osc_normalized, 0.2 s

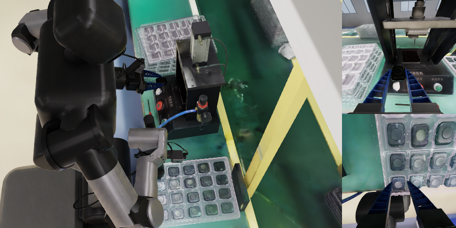R 181 -105 24, 10 1 -99, -3 -100 -1, 43. L 240 242 147, 94 3 -34, 4 -100 1, 39. Camera 141 -665 1313, 9 53 -84, 99 -16 0

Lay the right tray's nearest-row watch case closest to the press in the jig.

[0.000, -0.016, 0.001, 0.000, 0.000, 0.000, 0.17, -0.048, 0.300, -0.009, -0.004, 0.004, 0.065, 1.00]
